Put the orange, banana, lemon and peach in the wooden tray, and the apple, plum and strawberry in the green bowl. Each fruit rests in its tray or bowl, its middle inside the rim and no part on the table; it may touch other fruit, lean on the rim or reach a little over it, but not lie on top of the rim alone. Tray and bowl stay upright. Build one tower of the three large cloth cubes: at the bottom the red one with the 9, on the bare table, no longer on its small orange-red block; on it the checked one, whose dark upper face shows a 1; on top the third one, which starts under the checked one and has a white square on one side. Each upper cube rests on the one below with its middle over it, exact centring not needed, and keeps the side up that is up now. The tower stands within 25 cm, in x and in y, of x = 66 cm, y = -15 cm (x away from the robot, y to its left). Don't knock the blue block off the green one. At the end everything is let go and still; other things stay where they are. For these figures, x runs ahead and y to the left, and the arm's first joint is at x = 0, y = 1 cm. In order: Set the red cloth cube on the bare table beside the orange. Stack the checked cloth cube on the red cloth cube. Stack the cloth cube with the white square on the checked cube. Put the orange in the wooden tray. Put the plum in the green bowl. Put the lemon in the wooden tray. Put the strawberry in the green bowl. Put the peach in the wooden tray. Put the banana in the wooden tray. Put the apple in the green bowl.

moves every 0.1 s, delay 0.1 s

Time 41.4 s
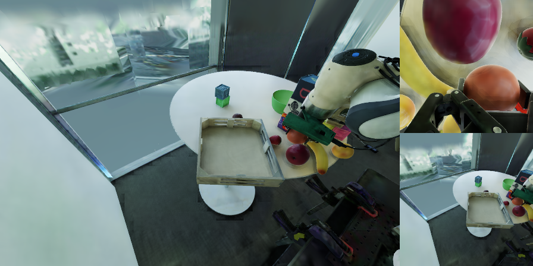C546 R600613354515597518428498570069e625465275

R506486490
R505494492
R503498495
hold
hold
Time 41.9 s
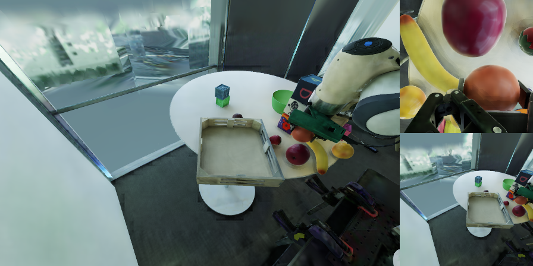C546 R601609351517597517428500569069e626463269

R498500501
R498500501
R498500502
R499500502
R499500502
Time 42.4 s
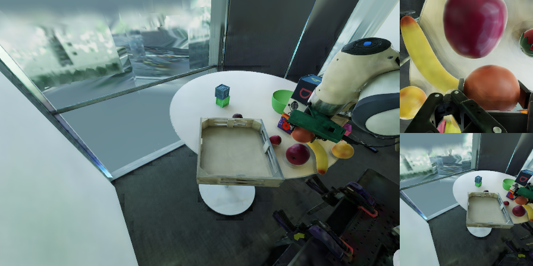C546 R601609350517597517428500569069e626463269

R500500503
R500500503
R500500502
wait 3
R491490503499498501490
R481479505498496502490
R468477508497493503490
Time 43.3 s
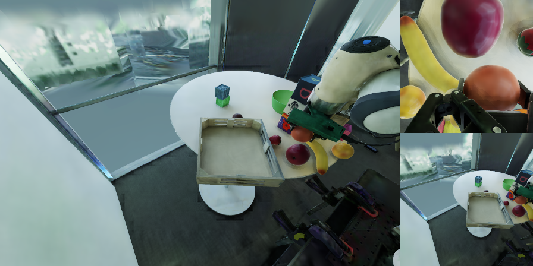C546 R599608352515598516427500569069e625463268

R459478509497491503490
R456483509496491503490
R455490510496491503490
R455495512495490503490
R455500513494490504490
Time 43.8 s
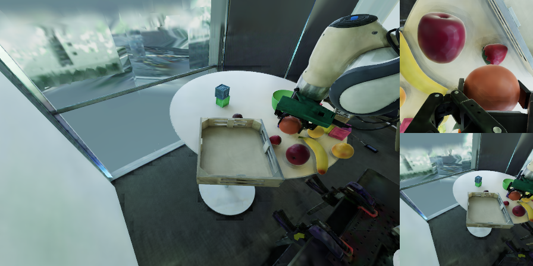C546 R583600354510599514420499561069e623463268

R454505515494490504490
R453507516494491503490
R452508517494491503490
R451508517493491503490
R451509518493491503490
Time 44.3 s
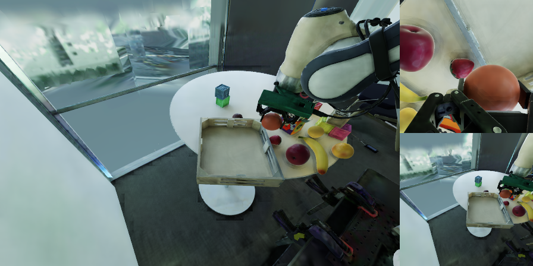C546 R565599358504600508414500551069e619466275

R451510518493491503490
R465509515495494503490
R469519515495494503490
R471528515495494502490
R477527513496496502490
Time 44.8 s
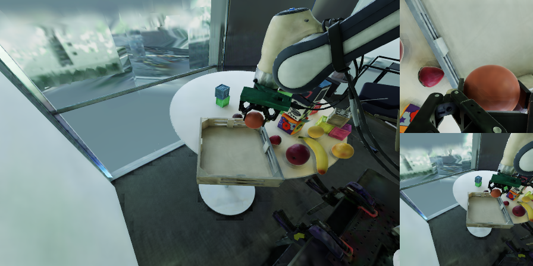C546 R552602362501600502410500543069e614472284

R483534511497497501490
R491538509
R496536509
R499532510
R500523512
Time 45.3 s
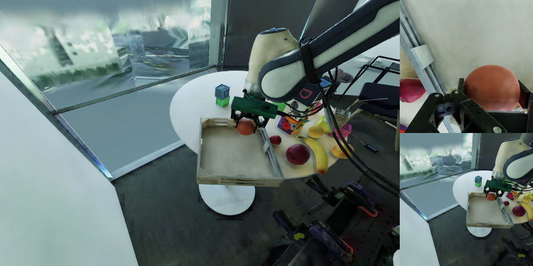C546 R547613361500600497409502541069e611477291

R501516512503499501490
R501510512504499501519
R501507512504499500519
R502506511504499500519
R502505511503500500512
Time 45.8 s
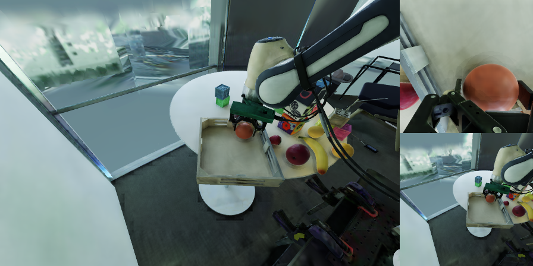C546 R547616362500600497409501541084e610479293

R503498509503500500500
R504491507503500500500
R504479506
R504469504
R504464514499495501500
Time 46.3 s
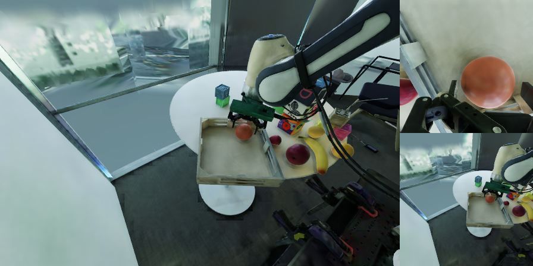C546 R547613364499600499409500541088e610479293

R503464523494489502500
R501473534490485503500
R499485542488483504500
R497497533490488504500
R493506532490489504486
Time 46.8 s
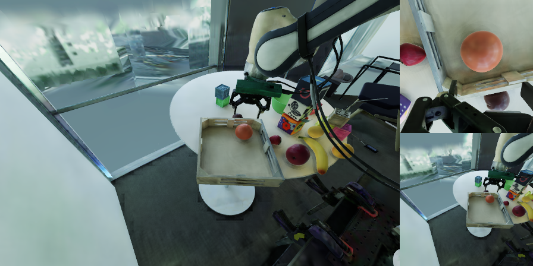C546 R548601375500600492403502525088e612480295

R491510529490489504486
R490508529490489504489
R492506524492492504500
R493504522493494503500
R495503519493495503500
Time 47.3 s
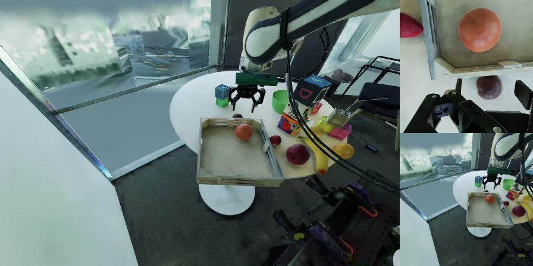C546 R547603383500599484401502512074e611489304

R495502518494495503500
R496502517495496503500
R496503515495496503500
R497503514495496502500
R497503514495496502500
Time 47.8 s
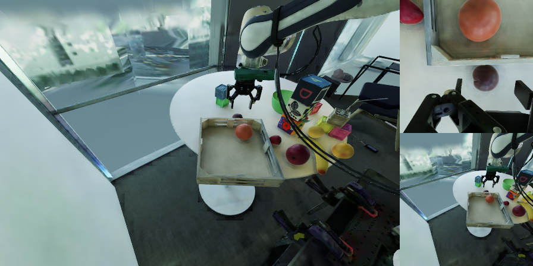C546 R546603387500598479400502506074e610495308

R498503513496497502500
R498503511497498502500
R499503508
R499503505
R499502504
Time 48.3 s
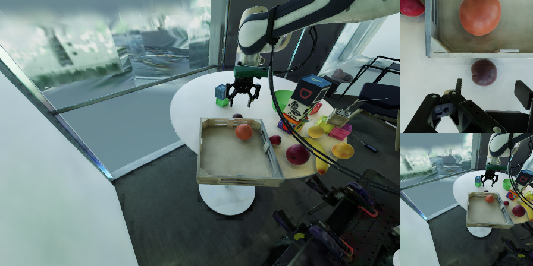C546 R545603390500597477400501503074e609500311

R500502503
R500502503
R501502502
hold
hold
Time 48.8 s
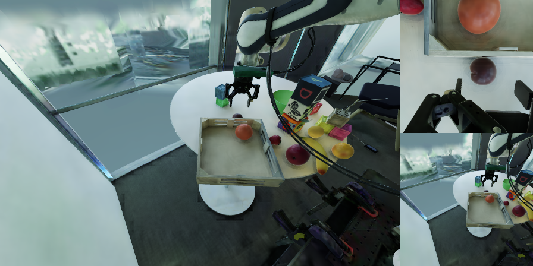C546 R545604391499597476400500503074e609501312

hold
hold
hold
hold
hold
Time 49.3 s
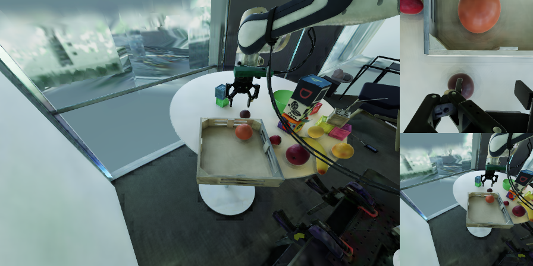C546 R545604391499597475400500503074e609501312

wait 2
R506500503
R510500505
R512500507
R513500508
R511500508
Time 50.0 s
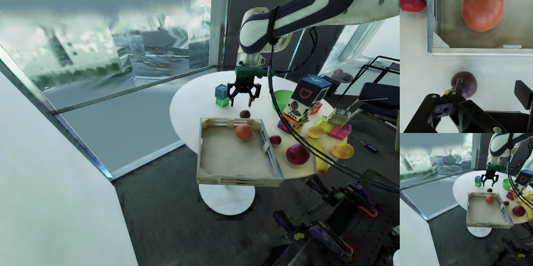C546 R548604392499597475400499503074e610501312

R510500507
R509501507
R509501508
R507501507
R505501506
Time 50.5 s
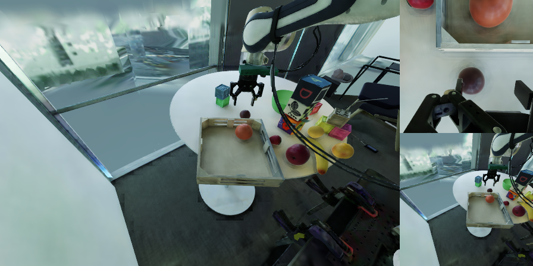C546 R551604394498597475400499503074e611502313

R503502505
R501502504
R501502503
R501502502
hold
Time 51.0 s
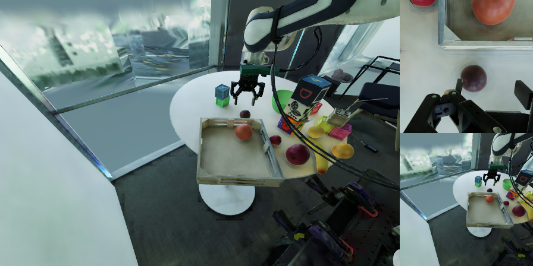C546 R551604395498597475400499503074e611502313

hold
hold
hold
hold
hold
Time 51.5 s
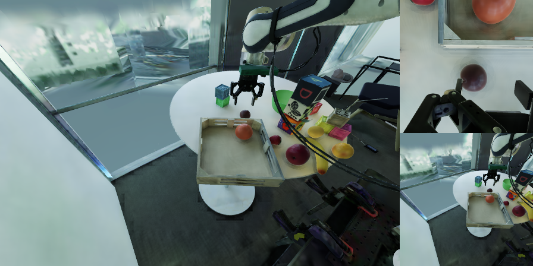C546 R551604395499597476400500503074e611503313

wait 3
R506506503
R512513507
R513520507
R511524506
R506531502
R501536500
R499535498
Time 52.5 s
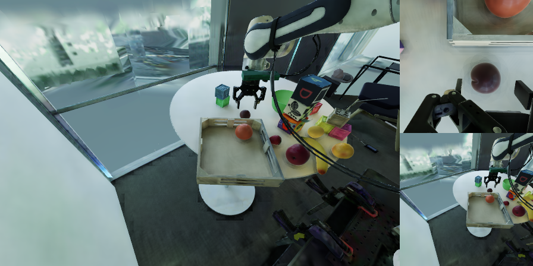C546 R556612396500597474400501503074e611505315

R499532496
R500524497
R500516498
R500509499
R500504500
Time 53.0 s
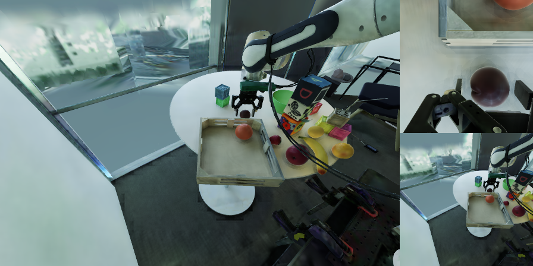C546 R555621394499596473400500504074e611509316

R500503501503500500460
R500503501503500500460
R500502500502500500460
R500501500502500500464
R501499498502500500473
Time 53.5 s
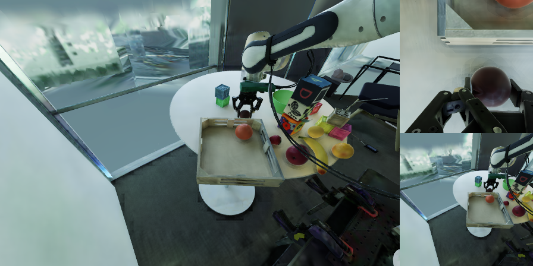C546 R555621395499597474400500503051e611509316

R502498497502500500476
R502493496502500500476
R503488495501500500476
R503474495
R503461496
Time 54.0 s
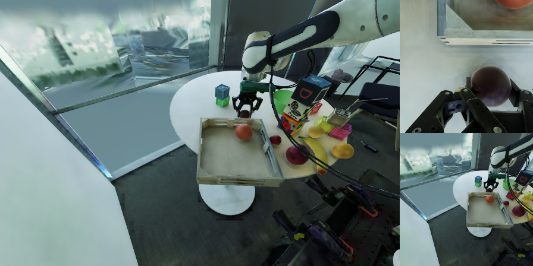C546 R555620395499597476400500503051e611506315

R507451496
R511445493
R527444495496501500490
R542446497494501501490
R545460498493501502490
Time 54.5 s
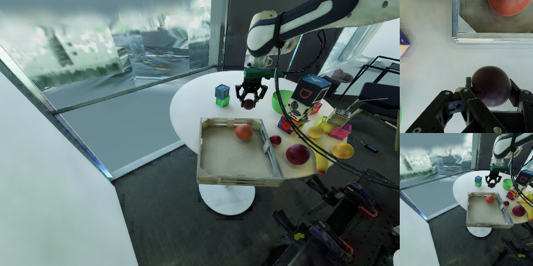C546 R560603397501597477400502503051e614500313

R538474498494501503490
R527486496495500503490
R516492494495500502490
R510494492495500502490
R508493493496500502490
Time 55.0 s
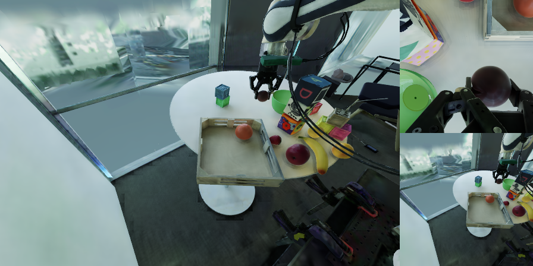C546 R573597399501596474400502503051e619497312

R507492494496500503490
R508491495496500503490
R508490495496501503490
R507489496497501503490
R504489496497501503490
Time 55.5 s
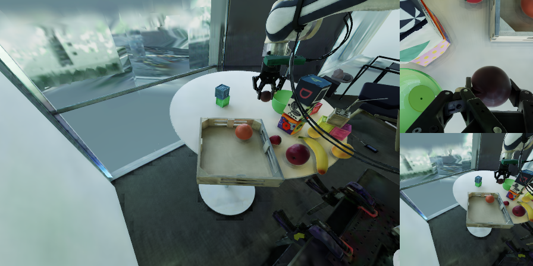C546 R576597400501596473400502503051e620497312

R501490495497500503490
R499491494497500503490
R498491494497500503490
R498491494497501503490
R498491494497501503490
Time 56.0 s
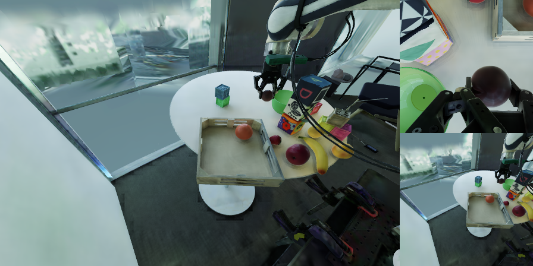C546 R577597399501596472400502503051e620496312

R499492496
R500495498
R500498499
hold
hold
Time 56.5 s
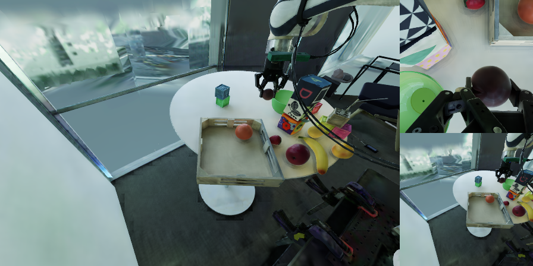C546 R577595398499595470400500504051e621496312

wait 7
R514501503
R528501506498500500490
R541501509
R549501512497500500490
R549501514
R547503514497500500490
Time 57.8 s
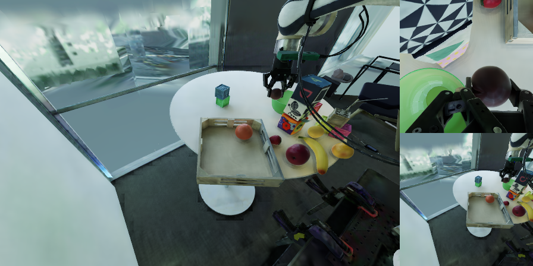C546 R590595401499594467400500504051e625496313

R544506514497500500490
R542508515497499500490
R537519516
R532529516498499500490
R529535516497500500490
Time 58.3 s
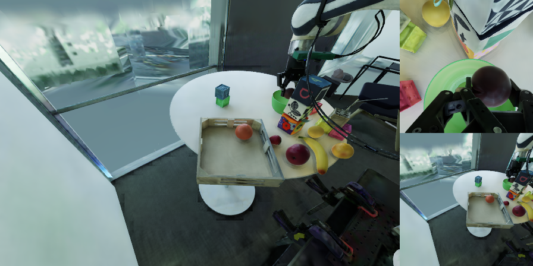C546 R607598404498593464400499504051e630501316

R519540513
R512542512
R505536510
R502529510
R502519511503499498490
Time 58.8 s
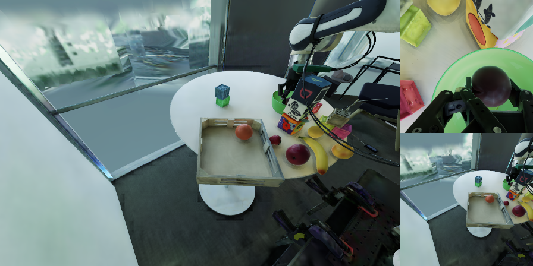C546 R611612404497591459400498504051e632509320

R502512511504499498490
R502507511504499498514
R502505510504499498511
R503504509503499497511
R503504509503499497505
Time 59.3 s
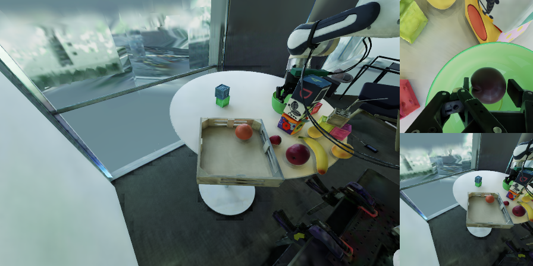C546 R611614405496592460400498505062e632511321

R503497507503499497500
R503489505503499497500
R504478504502499498500
R505467503502499497500
R505446500501499497500
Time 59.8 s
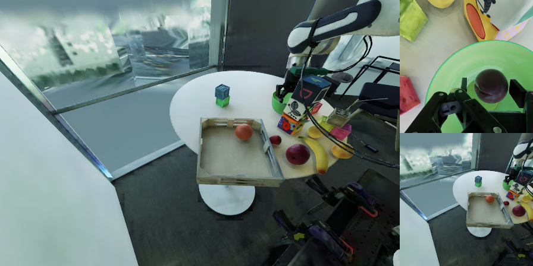C546 R611611407496592462400498504062e631509319

R505429497
R505418494504499498500
R504414492508499498500
R505415484511499499500
R506417475513500499500
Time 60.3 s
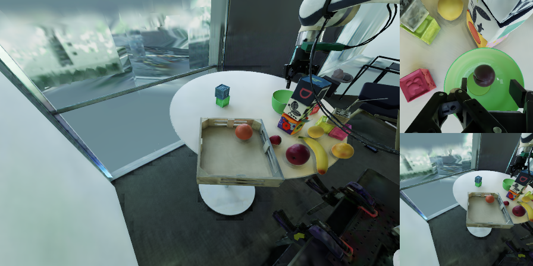C546 R611583409499595469400500503062e631496312

R510422465514500499500
R513427457515500499500
R517439445515500499511
R520450435516501499511
R521470431514501499510
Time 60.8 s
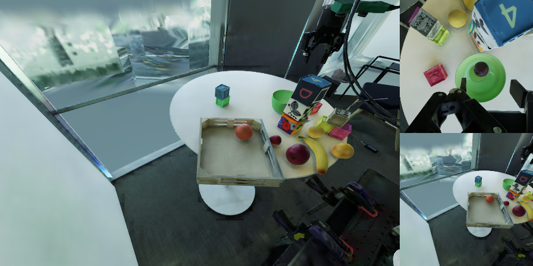C546 R614554400499599487400500503072e632474290

R521485430513501499500
R520496432512500500500
R520507436512500500500
R519513439512500500500
R519517441512500499500
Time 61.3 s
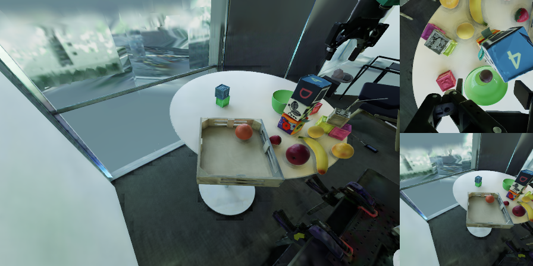C546 R620550380500600501400500503073e631461262

R517524445512500499500
R515530450513500499500
R514534454513500500500
R511539461512500500500
R510542467512500500500
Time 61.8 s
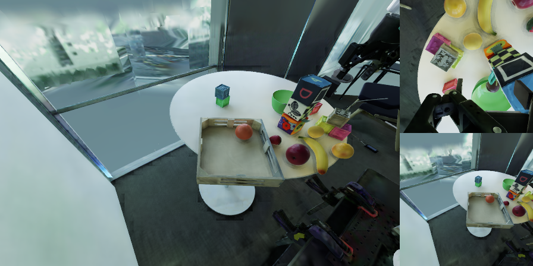C546 R625561365500599514400500503073e630459244

R507543473512500500500
R505545479512500500511
R503546483512500500511
R502545487512499500510
R500546491511499500500
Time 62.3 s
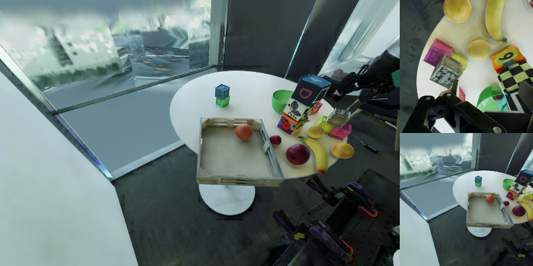C546 R628578359501596527400500504084e629459241

R499548494511499500500
R498546497510500499500
R498537498507500499500
R498531499506500499500
R498526500505500500500
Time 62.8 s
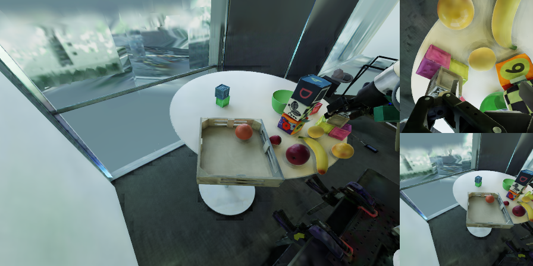C546 R628593357501593538400500503085e629459251

R498523500505500500500
R498520499505500501500
R498517499504500501500
R498514499504500501500
R500511498503499501500
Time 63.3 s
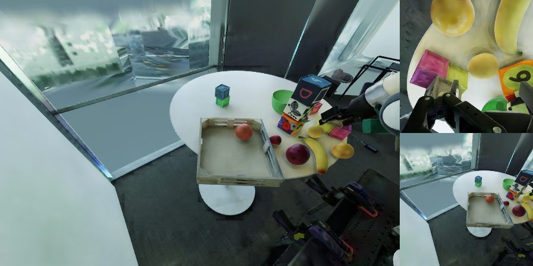C546 R627600357501591541400500504085e628460260

R500506499503498501500
R500503499
hold
hold
hold
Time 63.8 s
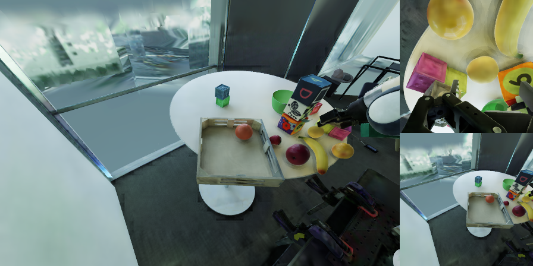C546 R627602357499591543400498503085e630461264

hold
R501500498
R502500498
hold
hold
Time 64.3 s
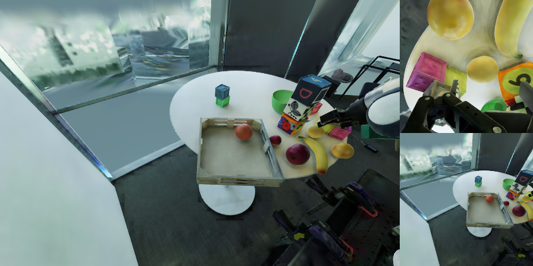C546 R627602357500590544400498503085e630461264

hold
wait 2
R499510506500500499500
R499520511501501499500
R497528514e526520558
R494538516499501499500e529527570
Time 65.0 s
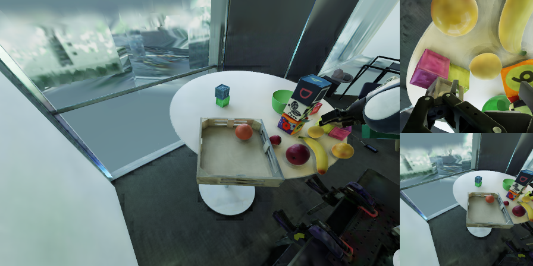C546 R629601359501588547400500504085e632463269

R494550516e530534578
R497555518497500500500
R500550519497500500500
R501543518
R500532516
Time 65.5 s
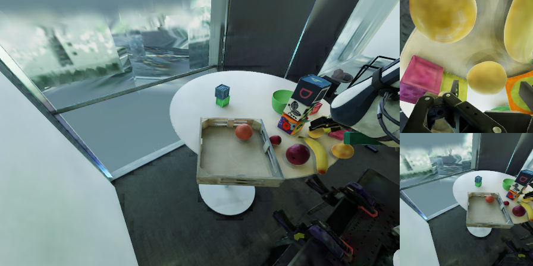C546 R628615364502589546400501504085e640471287

R498522513
R497513509e495510514
R497508507e490504507
R497505505500499500460
R496504504500500501460
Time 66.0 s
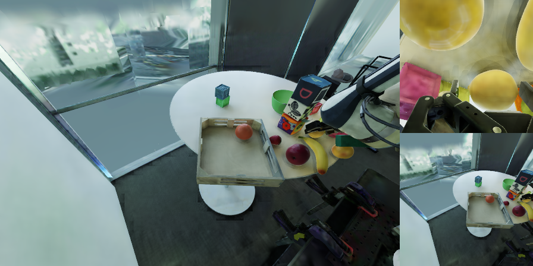C546 R628620366502589545400501503083e643476294

R497502503500501501460
R498501502499501501460
R498500500499501501468
R498499499499501501471
R498494498499501501471e485491489
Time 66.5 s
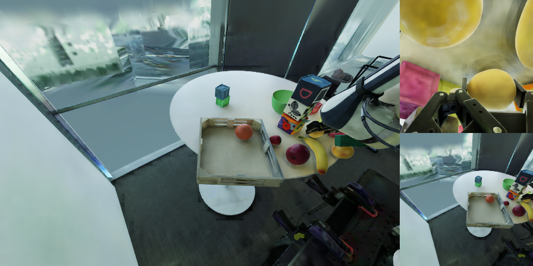C546 R628620367502589546400501503061e642475293

R498489497499500501471e482486483
R497476496
R497463494
R497452494
R498445493
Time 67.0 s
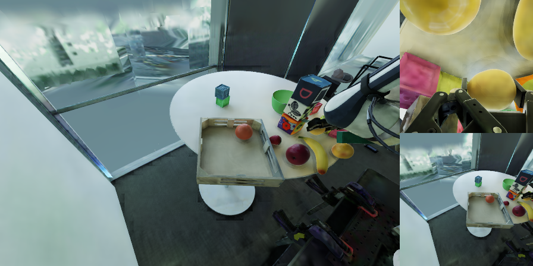C546 R628614368501589546400500502061e637471286

R498433491
R497422490501499503490
R494437490499500501490
R496434488
R501434484496502498490e453494405
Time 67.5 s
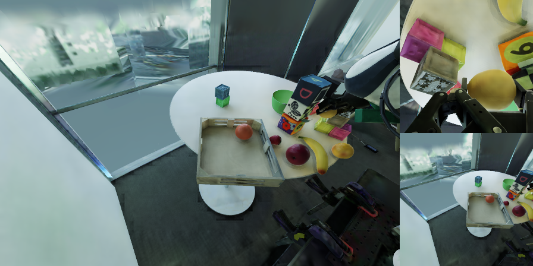C546 R626590370498587549400497501061e627462261

R507429482495503497490
R508420483496503497490
R503438486498502498490
R501460489
R500482491
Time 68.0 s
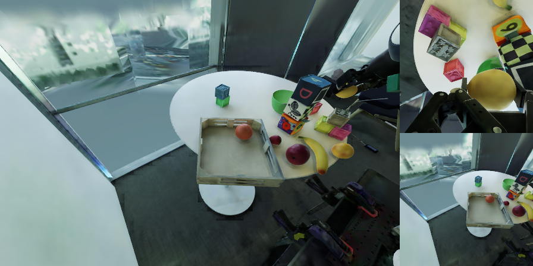C546 R627567368502588547400501502061e615461237

R500496493
R500501494497501501490
R500502495497501501490
R499500496
R498499498
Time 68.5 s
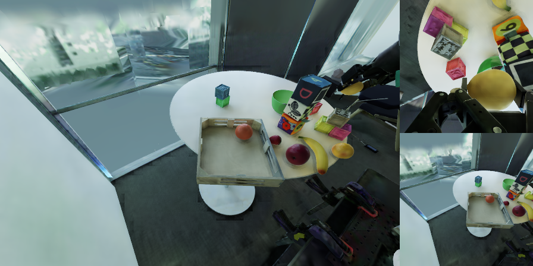C546 R628567366502589545400501503061e613462233

R498497499
R498497500
R498497501
R498498501
R498499501
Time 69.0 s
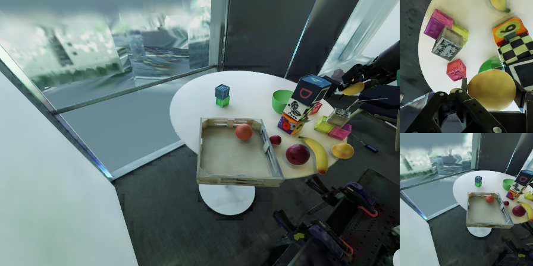C546 R628566366502589545400501504061e613462232

R498500501
R498500501
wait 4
R497486500499499500490
R495472499499498500490
R482468494498493500490
R471470489496489499490
